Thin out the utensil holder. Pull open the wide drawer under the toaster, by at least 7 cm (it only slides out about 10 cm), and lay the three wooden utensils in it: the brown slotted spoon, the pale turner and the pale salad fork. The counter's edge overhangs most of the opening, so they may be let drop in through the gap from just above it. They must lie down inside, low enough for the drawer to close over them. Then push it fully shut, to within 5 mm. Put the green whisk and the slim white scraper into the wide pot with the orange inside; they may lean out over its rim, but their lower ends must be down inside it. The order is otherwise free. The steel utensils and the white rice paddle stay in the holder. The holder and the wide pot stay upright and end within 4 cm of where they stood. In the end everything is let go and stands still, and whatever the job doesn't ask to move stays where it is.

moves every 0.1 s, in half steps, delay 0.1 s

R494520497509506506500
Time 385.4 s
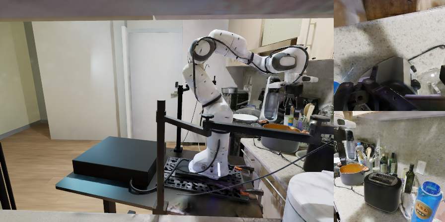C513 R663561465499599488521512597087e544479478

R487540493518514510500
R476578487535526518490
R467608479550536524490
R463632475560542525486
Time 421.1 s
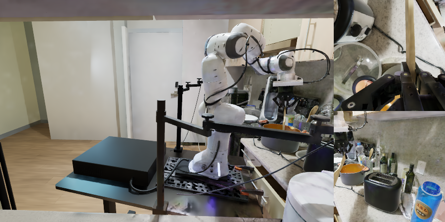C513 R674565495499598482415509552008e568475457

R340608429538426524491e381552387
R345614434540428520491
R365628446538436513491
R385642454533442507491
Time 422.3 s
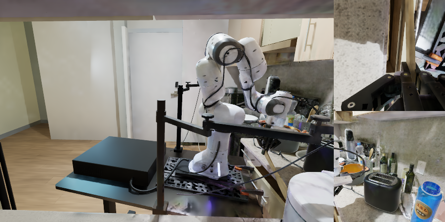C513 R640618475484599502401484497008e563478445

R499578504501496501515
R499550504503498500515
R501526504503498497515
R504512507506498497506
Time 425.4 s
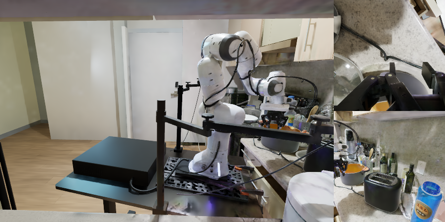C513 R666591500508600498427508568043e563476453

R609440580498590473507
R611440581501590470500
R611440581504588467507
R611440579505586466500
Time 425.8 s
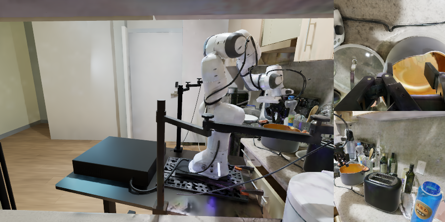C513 R679581513520598494464512593051e569474462

R611440579510584465506
R611440579514584463500
R609442577517582460500
R609442577521582459500
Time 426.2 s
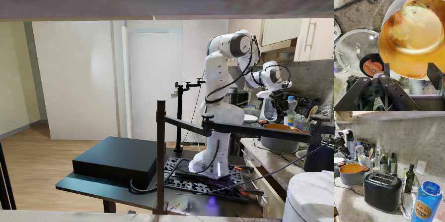C513 R693572525533594491506507600057e576473470

R611448576522580457500
R614454576527578456500
R622474570529574456500
R630492564531572457500
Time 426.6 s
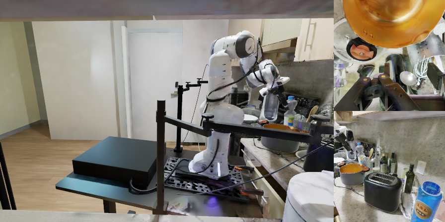C513 R706564536548587487542490590057e583474476

R622516545525556466500
R610532531518542476500
R581528518511526483500
R555512510506516489500
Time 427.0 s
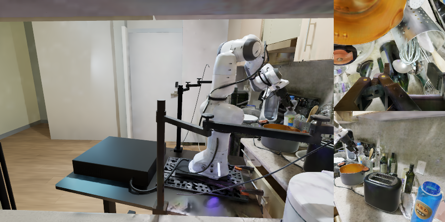C513 R720567542556581484560473575057e594477482

R535498507503510491500
R523488506501506493500
R517484503501506493500
R516488501500506494500
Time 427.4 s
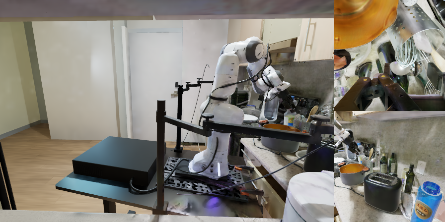C513 R724569543557580484562470572057e598479484

R511492500499504496500
R508498500
R504502499
hold
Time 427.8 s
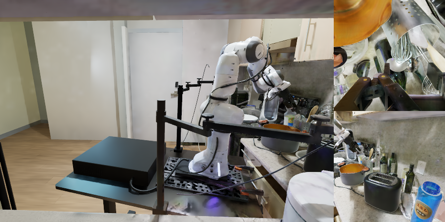C513 R725567543559579483563468571057e598479485

hold
hold
hold
hold
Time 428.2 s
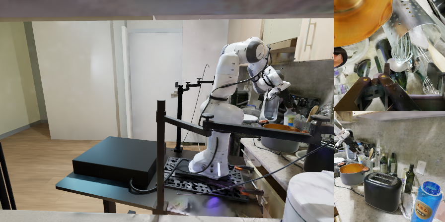C513 R726568543559579482563469571057e599479485

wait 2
R518522496504500496500
R535544493508500494500
R552566490510500493500
R562582488511498494500
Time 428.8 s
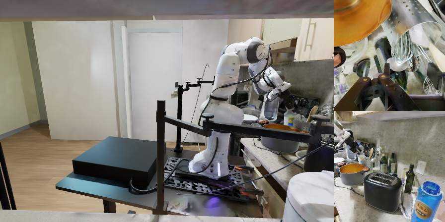C513 R728570542560578482563467570057e601480485

R562582491508498497500
R559572497506498497500
R545550503506498497500
R533530507506498497500
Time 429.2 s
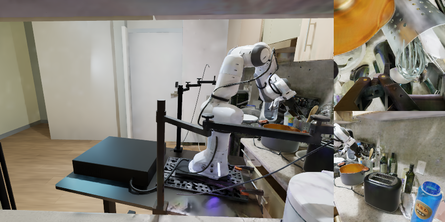C513 R735581539561578484563465569057e608483487

R518512507506496497460
R511500506503496497460
R506494506503496497460
R504494504504498499460
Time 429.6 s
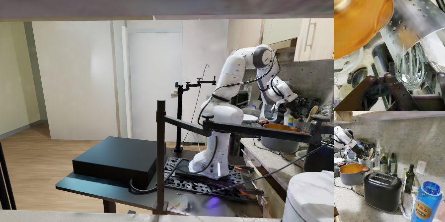C513 R738584539561577484563465569040e611485489

R504494504504498499464
R503496503504498499470
R500476494504498499471
R499456487504498499471
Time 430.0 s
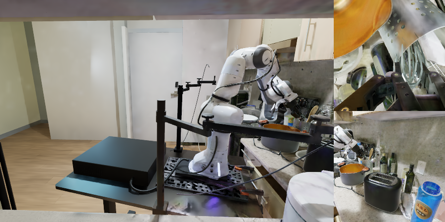C513 R738584539562577484563464569029e611485488

R494422475
R488394463
R480368452
R471356444
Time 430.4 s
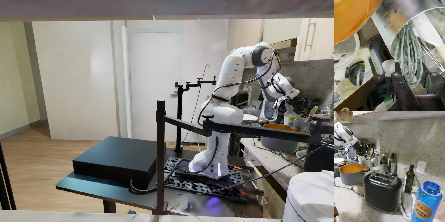C513 R740575537563576485563462568029e608483486

R464354439
R457358438499496504490
R454364438499494504490
R453368437499494504490
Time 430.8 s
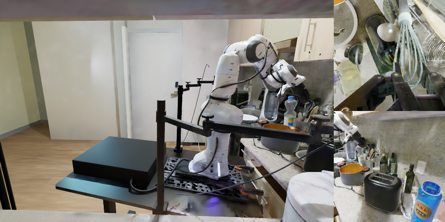C513 R739553529563576485563461568029e599478481

R456386445500494506490
R462404451500494506490
R470442468501494504490
R479472482500496503490
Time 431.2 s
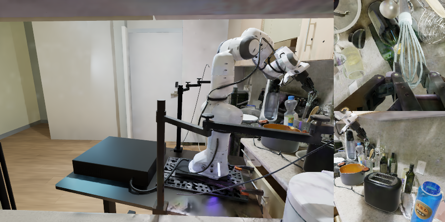C513 R735535522563576485563462568029e590475477

R484494493501496504490
R487504496500496506490
R486504497500494506490
R487504499501494504490
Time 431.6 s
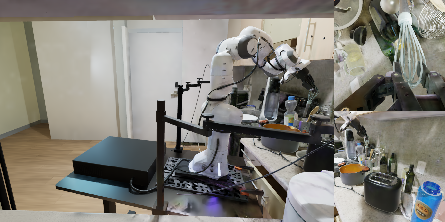C513 R735533520563576484563462568029e588475476

R489502497
R490500496
R490498499
R493498501
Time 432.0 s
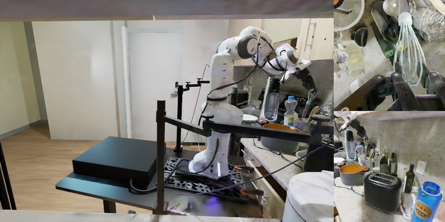C513 R734533520562577485562463569029e588475475

R496498504
hold
hold
hold
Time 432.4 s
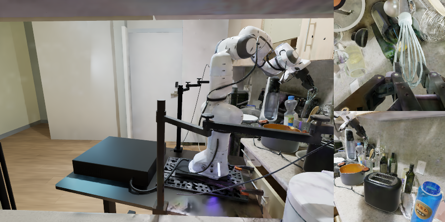C513 R733533520562577486562463569029e586475475

hold
hold
hold
R477500492500494511490
R455500483499486524490
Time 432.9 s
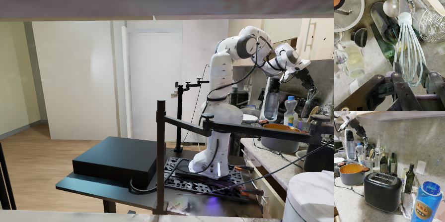C513 R733533520562577487561463570029e586474474

R438544478499476538490
R428586476496470547490
R441632483495470545490
R459660493495472542490
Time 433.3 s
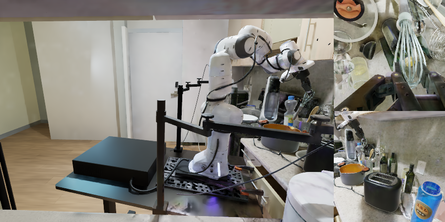C513 R726540518549587494559472576029e585474473

R479674504495474540490
R496680513496476538490
R514672523500476540490
R527662530500478542490
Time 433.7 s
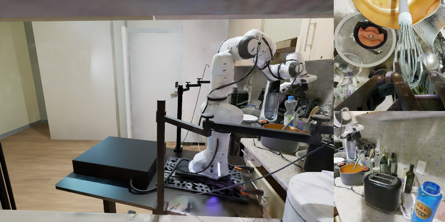C513 R720564517530595498552485584029e591476476

R537632531500480537490
R543604531499484535490
R541580529499486530490
R538566529499486527490
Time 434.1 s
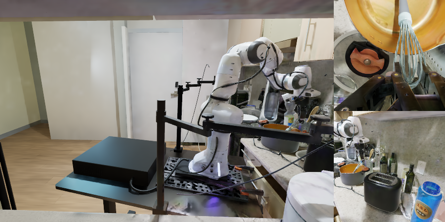C513 R721585521513599502546493589029e605481482

R530542521499490518490
R523524514499494513490
R516510510497498509490
R510500507499500507490
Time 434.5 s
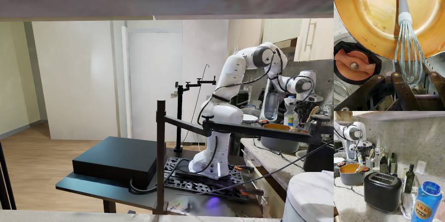C513 R724592523506600502542496591029e613486486

R507498504499500507490
R507500504499500507490
R509502503
R507506501
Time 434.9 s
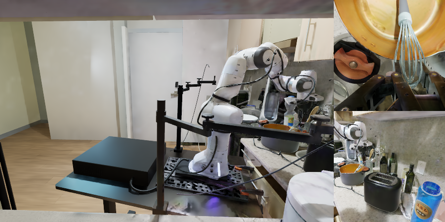C513 R724591524504600501542497591029e614486486

R506506500
R503504500
hold
hold
